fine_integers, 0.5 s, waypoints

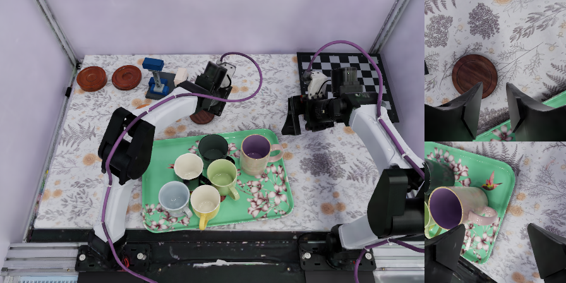R 329 -212 161, 43 51 -75, 40 -85 -35, 89. L 472 25 76, 62 -21 -76, -45 -89 -11, 32. Camera -182 7 948, 51 2 -86, 0 -100 -3
32864,-21215,16109,-25344,-4105,-7450,8852,47228,2467,7623,28016,-7280,10717,3215

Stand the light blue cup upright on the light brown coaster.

32874,-21232,16132,-25343,-4103,-7461,8860,45787,3108,14916,28799,-5769,9895,3174
